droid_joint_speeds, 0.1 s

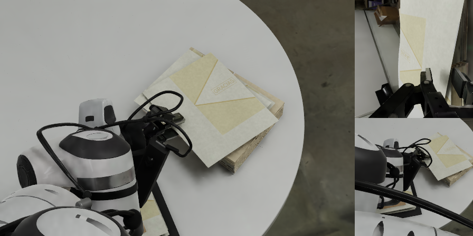R joints 76 77 -49 -106 -18 150 37, 600 117 76, 45 -75 -49, -26 41 -87, 33. Camera 1 217 1032, 54 -9 -84, -17 -98 0

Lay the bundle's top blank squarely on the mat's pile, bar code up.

[0.21, -0.15, -0.03, -0.28, 0.00, 0.04, 0.04, 0.62]
